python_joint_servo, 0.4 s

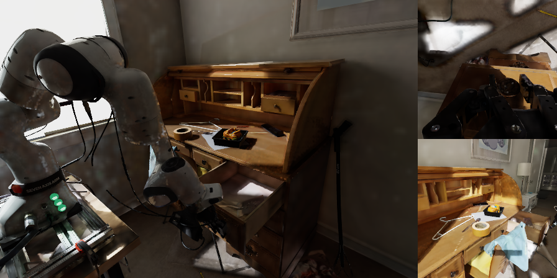R joints -66 54 12 -126 -3 200 -53, 366 -426 66, 32 -19 -93, 10 98 -16, 33. Camera -58 -791 666, 69 62 -38, 64 -76 -7
arm.servo_j([-1.153, 0.950, 0.208, -2.207, -0.050, 3.487, -0.928])
arm.gripper.move(0.033)

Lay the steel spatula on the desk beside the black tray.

arm.servo_j([-1.173, 0.870, 0.210, -2.271, -0.066, 3.469, -0.934])
arm.gripper.move(0.048)
